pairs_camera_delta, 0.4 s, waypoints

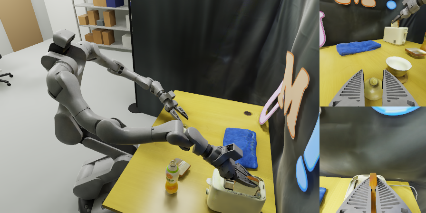R 390 319 860, 81 57 11, -28 55 -79, 9. L 165 88 1433, 60 70 -39, -77 36 -53, 54. Base. Camera 954, 0 -83 -56

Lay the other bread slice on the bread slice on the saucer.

R: position x=-3 y=-58 z=-32 rotation rx=-1.8 ry=+0.0 rz=-1.3 | L: position x=+0 y=+0 z=+0 rotation rx=+0.1 ry=+0.1 rz=+0.0 grip=+1
